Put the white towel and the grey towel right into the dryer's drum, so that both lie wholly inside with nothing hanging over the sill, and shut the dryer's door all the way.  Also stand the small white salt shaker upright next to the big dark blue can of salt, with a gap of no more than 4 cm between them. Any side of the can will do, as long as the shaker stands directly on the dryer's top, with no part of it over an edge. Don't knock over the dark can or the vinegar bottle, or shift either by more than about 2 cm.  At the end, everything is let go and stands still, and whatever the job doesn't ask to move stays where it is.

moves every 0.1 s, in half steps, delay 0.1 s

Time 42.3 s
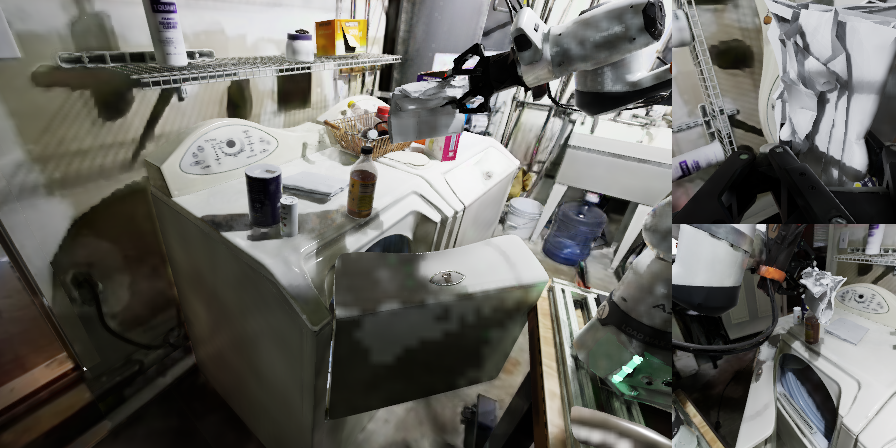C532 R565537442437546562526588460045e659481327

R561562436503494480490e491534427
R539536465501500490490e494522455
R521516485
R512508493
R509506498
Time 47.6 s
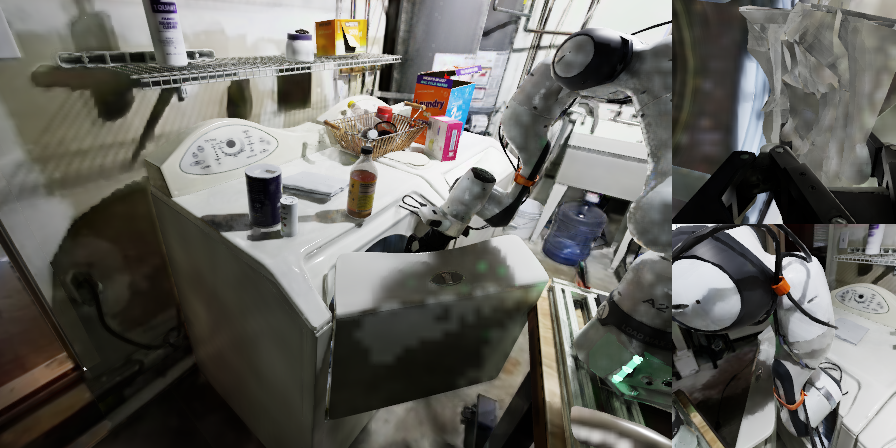C532 R565663441464593501574529440045e632516424

R442604484494492513490
R442602478497492510490
R440602471498492506490
R437596464501492504490
R430590462503488503490
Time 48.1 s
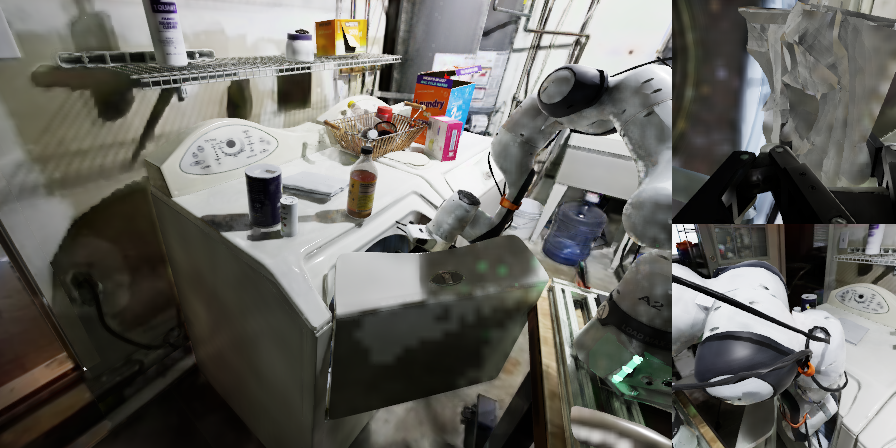C532 R556676440458591499572532439045e636532432

R423584462505486505490e474602518
R424578466507484506490
R409566477510480515490
R388556485511478526490
R407546482510480525490
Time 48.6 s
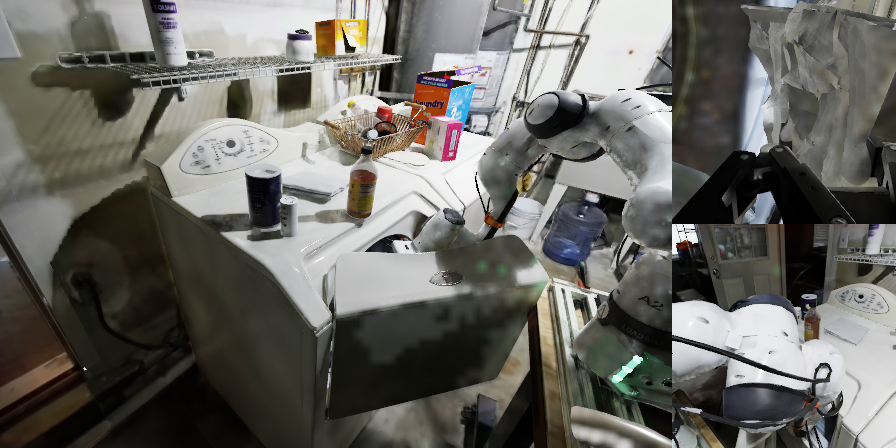C532 R541686436452587499574540446045e636549436

R417552479499498527490
R420560476489512526490
R439554473488512520490
R438568468493510509490
R434580467500506500490
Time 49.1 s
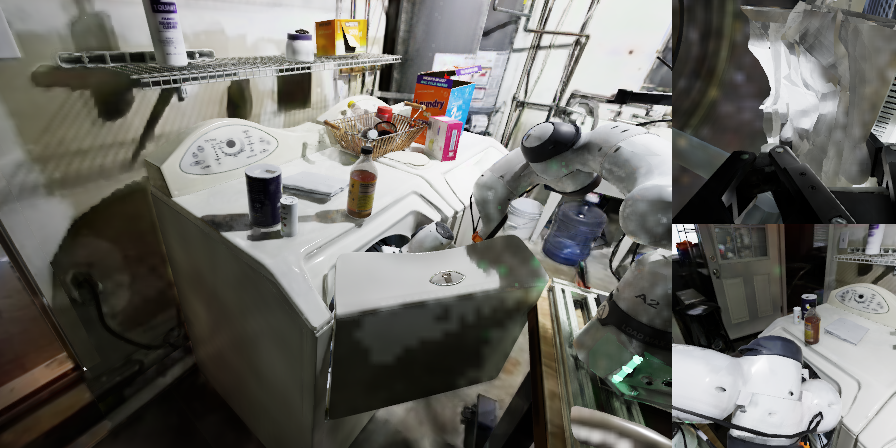C532 R529691437439580500564548440045e638567436

R426582467506504493490
R416584473511500489490e399556468
R413586478516496486490e376542461
R414582487519494484490
R428584505529488479490
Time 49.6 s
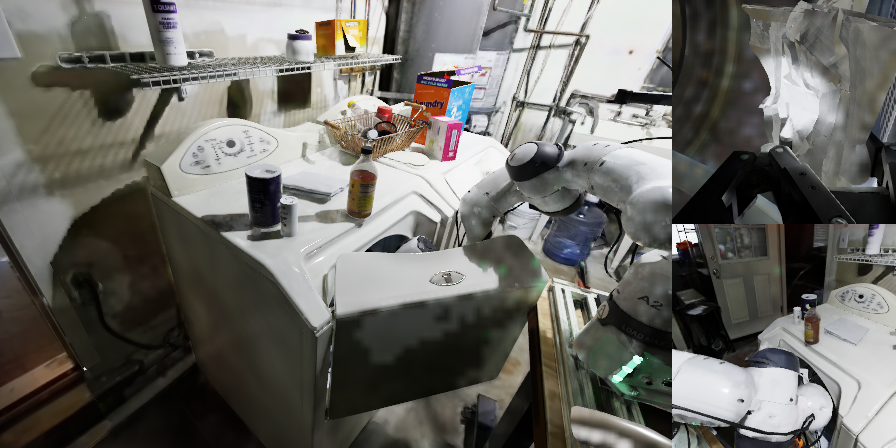C532 R515702438442581507562550440045e629577432

R444586524537484473490
R467572516529484477490e386510447
R483568522532480474490e393506445
R497566532535476470490
R510562546539474465490
